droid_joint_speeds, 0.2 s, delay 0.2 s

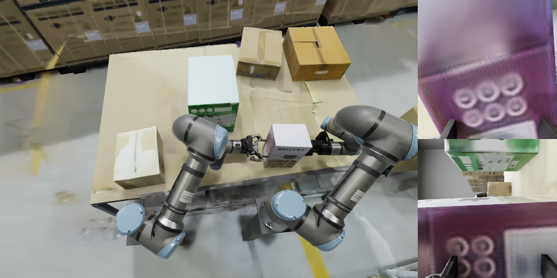R joints -133 -143 -95 -122 143 -90, 336 -508 155, 10 100 0, 0 0 -100, 88. L joints -123 -154 -103 51 35 37, 350 -346 151, -2 -97 -26, -96 9 -25, 88. Camera -160 -6 1236, 48 -2 -87, -8 -100 -3

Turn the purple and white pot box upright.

[0.02, 0.10, 0.00, -0.08, 0.02, 0.75, 0.00, 0.06, 0.03, 0.10, -0.13, -0.26, -0.69, 0.00]
